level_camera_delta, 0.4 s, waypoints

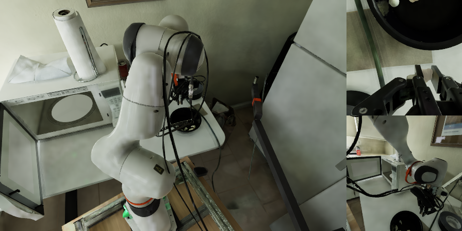R 36 790 820, 3 99 -12, -96 0 -28, 19. Camera 862, 0 74 67, 100 0 0

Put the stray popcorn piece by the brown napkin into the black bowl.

R514482434497503499499
